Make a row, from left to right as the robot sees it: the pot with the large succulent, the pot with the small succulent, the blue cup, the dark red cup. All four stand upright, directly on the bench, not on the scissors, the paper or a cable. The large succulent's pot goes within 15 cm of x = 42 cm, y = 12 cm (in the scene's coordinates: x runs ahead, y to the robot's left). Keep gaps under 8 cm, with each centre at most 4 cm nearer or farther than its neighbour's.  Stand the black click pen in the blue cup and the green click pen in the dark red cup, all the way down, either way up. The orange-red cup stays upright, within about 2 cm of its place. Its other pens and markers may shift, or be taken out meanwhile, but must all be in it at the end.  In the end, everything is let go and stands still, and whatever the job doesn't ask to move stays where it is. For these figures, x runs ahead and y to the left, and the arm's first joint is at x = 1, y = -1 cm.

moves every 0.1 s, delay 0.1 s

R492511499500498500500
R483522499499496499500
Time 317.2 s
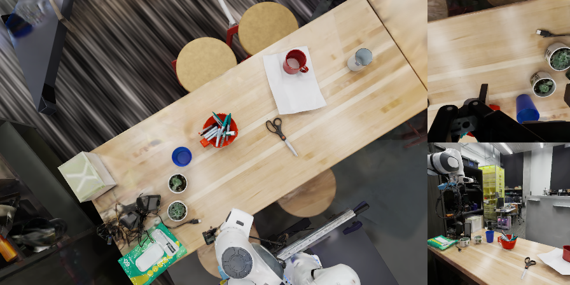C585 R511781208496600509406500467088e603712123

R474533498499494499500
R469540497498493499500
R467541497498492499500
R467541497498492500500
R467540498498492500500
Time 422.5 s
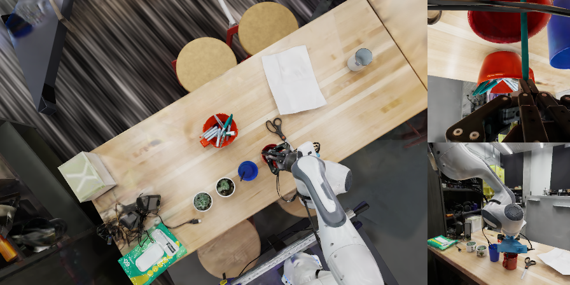C585 R550828268434569530455496411004e592709159

R500500521504502499497
R500498520504502499497
R500498519504501499497
R500498519504501499497
R501498519504501499497
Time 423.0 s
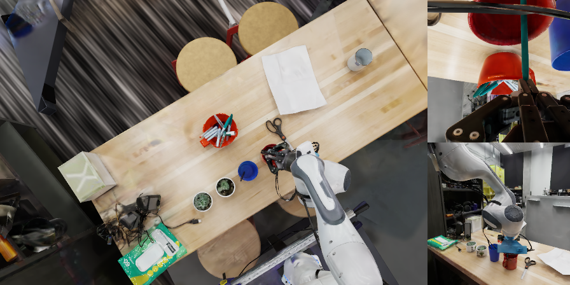C585 R550828269434569531454496411004e591709160

R501498516503501499497
R501500511
R500500506
R500500502
hold
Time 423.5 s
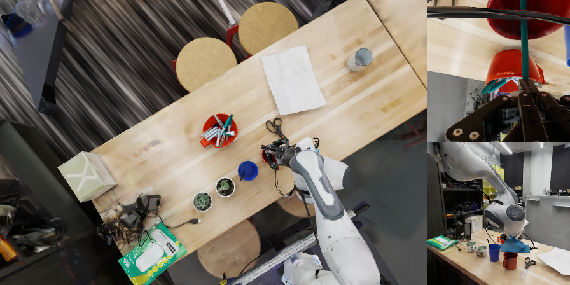C585 R550828274435569533453499412004e590709163

hold
R500499498
R500499498
R500499498
R500499498
R500499498
R500499498
R500499498
R500499498500500500527
R500499498500500500527
R500499498500500500525
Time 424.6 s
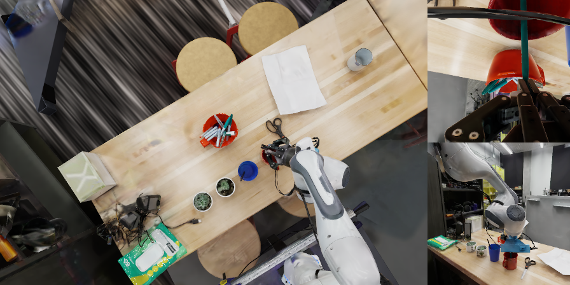C585 R550828274436569534453499412011e590709163

R500499498500500500515
R500499498500500500506
R500499498
hold
hold
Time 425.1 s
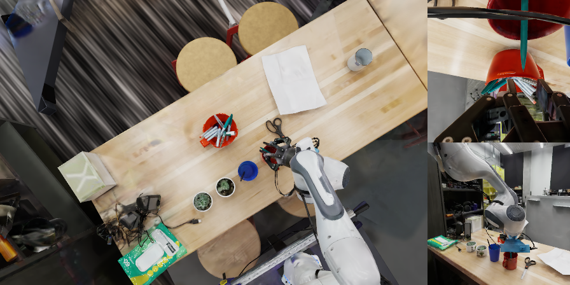C585 R550828273435569534453499412031e590709163

hold
hold
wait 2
R502485500
R504469499
R507446497
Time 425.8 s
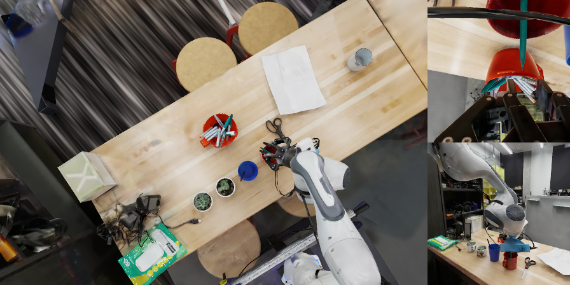C585 R550827273435569534454500411031e591709160

R509428495
R510425493
R510429491
R508454489497500502500
R506478490496500502500
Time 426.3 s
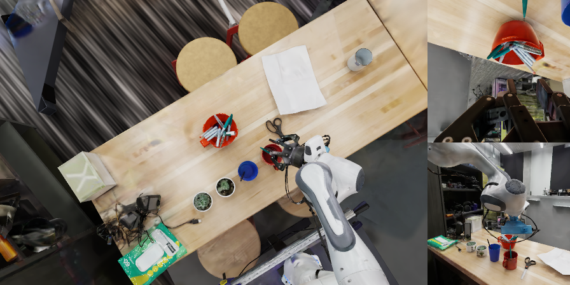C585 R552803274436568536453503412031e596708146

R504496492495499501500
R502505494495499500500
R502506495495499500500
R502505496495499500500
R502503498496499500500
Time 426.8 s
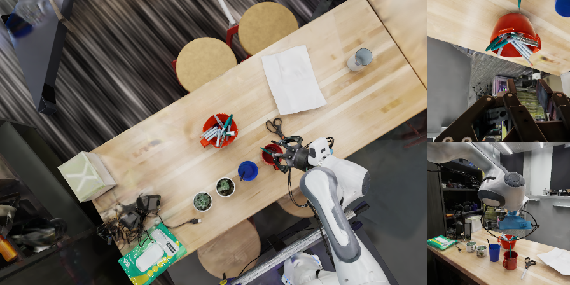C585 R553799272435568535453501412031e597708141

R502502500
R500501502
R499500503
R498500504
R498499504
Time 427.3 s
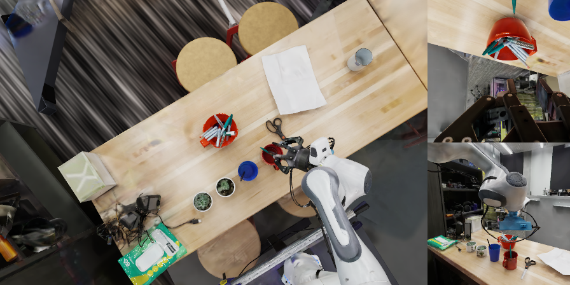C585 R553800271435568533453499412031e597708141

R499499503
hold
hold
hold
hold
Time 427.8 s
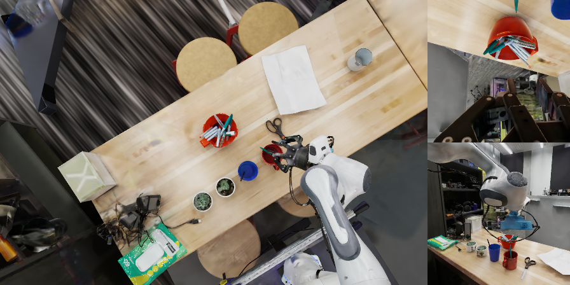C585 R553800272435569533453499412031e596708142

hold
hold
hold
hold
hold
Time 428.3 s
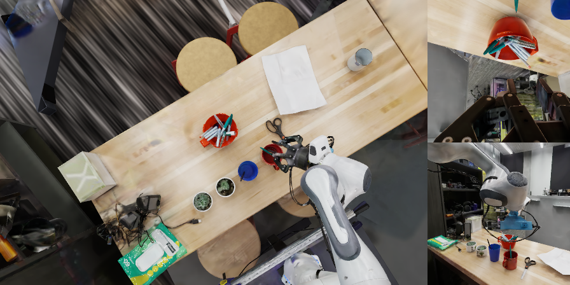C585 R553800272435569533453499412031e596708142

hold
hold
hold
hold
hold
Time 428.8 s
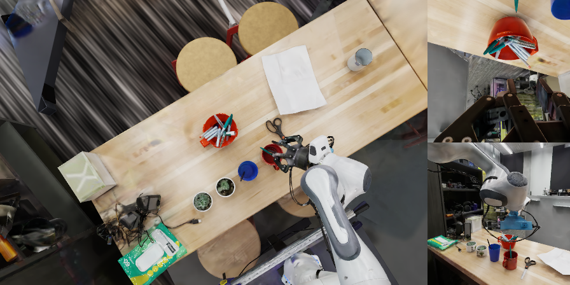C585 R553800272435569533453499412031e596708142

done
